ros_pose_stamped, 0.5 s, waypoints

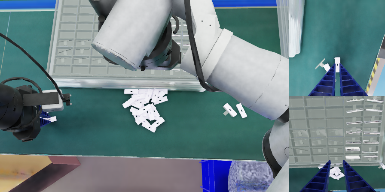R 397 -167 105, 20 0 -98, -2 -100 0, 31. L 288 101 15, 4 -21 -98, -98 -20 0, 11. Camera 171 -204 715, 25 9 -97, 3 -100 -8
right_pose: {position: {x: 0.3972, y: -0.1667, z: 0.1052}, orientation: {x: 0.995, y: -0.008, z: 0.100, w: 0.000}}
right_gripper: {position: 0.0306}
left_pose: {position: {x: 0.2876, y: 0.1007, z: 0.0155}, orientation: {x: 0.771, y: -0.628, z: 0.082, w: 0.069}}
left_gripper: {position: 0.0105}

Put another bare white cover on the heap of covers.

right_pose: {position: {x: 0.3616, y: -0.2550, z: 0.1147}, orientation: {x: 0.992, y: 0.073, z: 0.100, w: -0.007}}
right_gripper: {position: 0.0183}
left_pose: {position: {x: 0.2897, y: 0.0340, z: 0.0537}, orientation: {x: 0.793, y: -0.592, z: 0.119, w: 0.080}}
left_gripper: {position: 0.0047}
